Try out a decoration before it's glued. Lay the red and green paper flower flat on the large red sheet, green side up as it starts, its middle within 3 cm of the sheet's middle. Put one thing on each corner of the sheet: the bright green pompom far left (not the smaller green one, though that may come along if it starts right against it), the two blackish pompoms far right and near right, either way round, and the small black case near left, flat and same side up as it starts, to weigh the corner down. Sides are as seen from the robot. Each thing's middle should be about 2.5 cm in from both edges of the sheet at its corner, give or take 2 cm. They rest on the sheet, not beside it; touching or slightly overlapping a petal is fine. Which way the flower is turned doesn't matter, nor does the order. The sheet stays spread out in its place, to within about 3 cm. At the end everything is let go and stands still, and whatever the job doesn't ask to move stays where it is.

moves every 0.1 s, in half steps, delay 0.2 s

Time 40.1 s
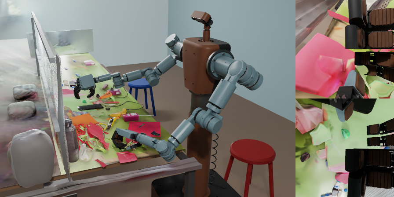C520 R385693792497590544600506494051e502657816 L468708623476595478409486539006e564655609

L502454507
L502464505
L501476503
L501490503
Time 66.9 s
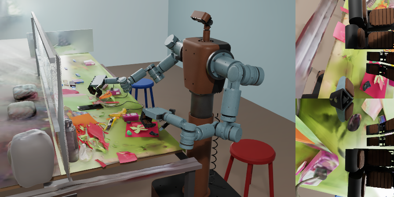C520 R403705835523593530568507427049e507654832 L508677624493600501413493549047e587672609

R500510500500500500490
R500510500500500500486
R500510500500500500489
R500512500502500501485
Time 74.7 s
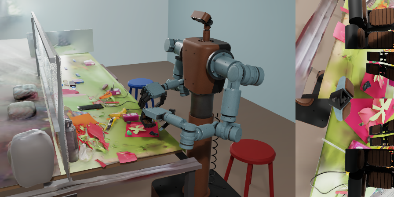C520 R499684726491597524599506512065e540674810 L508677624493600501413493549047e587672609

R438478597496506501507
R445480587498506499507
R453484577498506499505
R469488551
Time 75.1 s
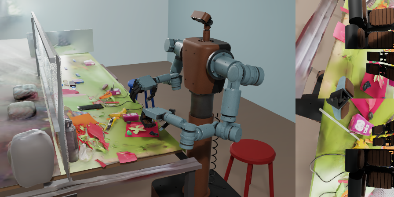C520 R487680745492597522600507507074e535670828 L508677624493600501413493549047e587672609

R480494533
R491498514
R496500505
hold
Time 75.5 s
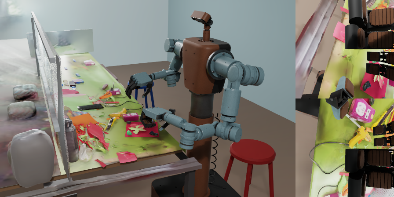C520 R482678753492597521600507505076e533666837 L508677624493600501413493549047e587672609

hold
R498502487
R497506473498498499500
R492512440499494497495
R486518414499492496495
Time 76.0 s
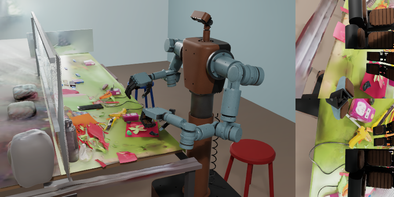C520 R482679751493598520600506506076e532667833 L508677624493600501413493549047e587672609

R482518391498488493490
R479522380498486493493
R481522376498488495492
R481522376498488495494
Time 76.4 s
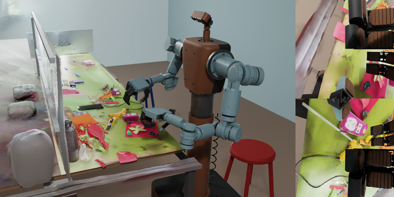C520 R478684729496598520599501514063e526669818 L508677624493600501413493549047e587672609

R481522376498486493491
R480522378500486494493
R482540398499490496494
R485558418499492497500
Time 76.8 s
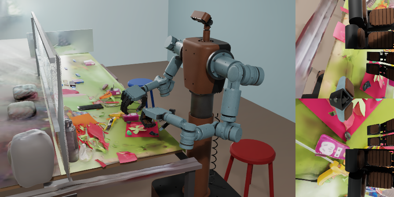C520 R474690703500598519597496524048e519668801 L508677624493600501413493549047e587672609

R491562459
R497556490
R499544502
R499534502
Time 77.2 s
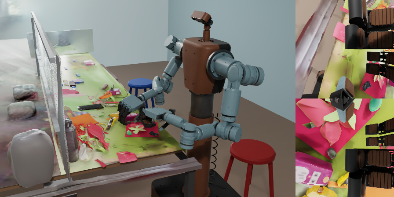C520 R472702692500599517596495527045e518667792 L508677624493600501413493549047e587672609

R499516502
R499504502
hold
hold
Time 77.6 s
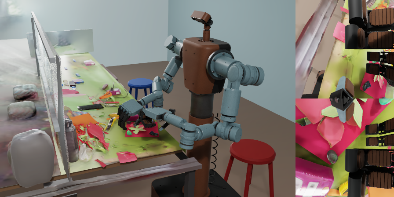C520 R472706692500598518596495527045e518667792 L508677624493600501413493549047e587672609

hold
R510502502
R518502502501500498500
R524502504
R527500508
R525500507
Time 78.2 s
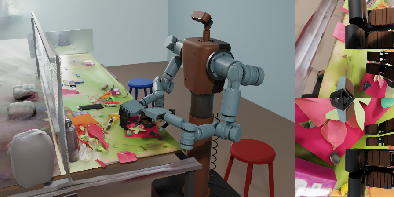C520 R475706693501598518596494527045e520668793 L508677624493600501413493549047e587672609

R521502506
R511502504
hold
R494490498
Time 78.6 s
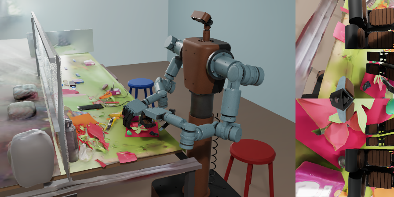C520 R479706694501598518596494527045e522669794 L508677624493600501413493549047e587672609

R489478496
R492452497500500500511
R496426499500500500511
R497418526498502499512
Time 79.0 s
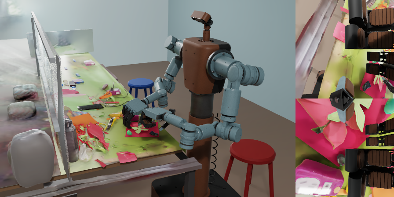C520 R478702695500598520596494527049e521669794 L508677624493600501413493549047e587672609

R495418556497504501508
R492446586499508504509
R492472605499508504506
R488484615501508504507
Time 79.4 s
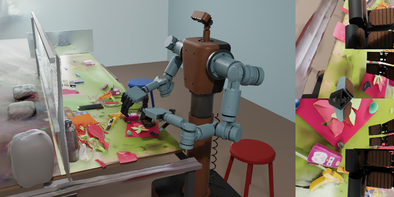C520 R477685705499598518597496525063e520668800 L508677624493600501413493549047e587672609

R488482615502510505506
R490482616502510505508
R491482614501508504506
R491486603502508505506
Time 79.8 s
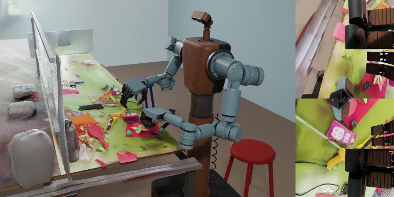C520 R475681729496598519598500518072e523668819 L508677624493600501413493549047e587672609

R492488588502506505505
R495492560e509476558
R497496537502504501500
R498498516
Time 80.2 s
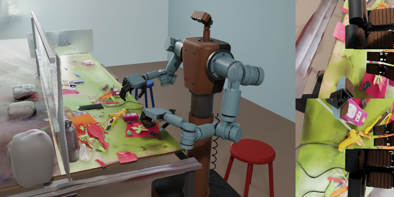C520 R473678747494598520599503514077e526664834 L508677624493600501413493549047e587672609

R499500504
hold
hold
hold
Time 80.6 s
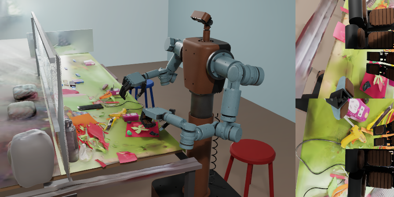C520 R473678749494598521599503513077e527663837 L508677624493600501413493549047e587672609

hold
hold
hold
hold
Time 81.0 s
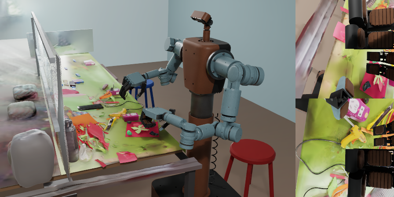C520 R473678749494598521599503513077e527663837 L508677624493600501413493549047e587672609

hold
hold
hold
hold
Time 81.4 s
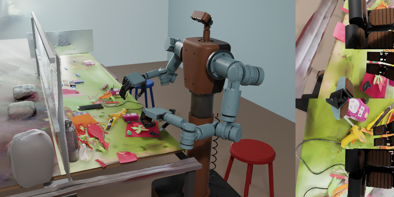C520 R473678749494598521599503513077e527663837 L508677624493600501413493549047e587672609

hold
hold
hold
hold
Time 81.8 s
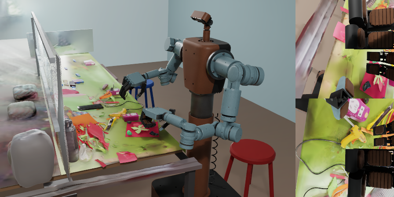C520 R473678749494598521599503513077e527663837 L508677624493600501413493549047e587672609

done
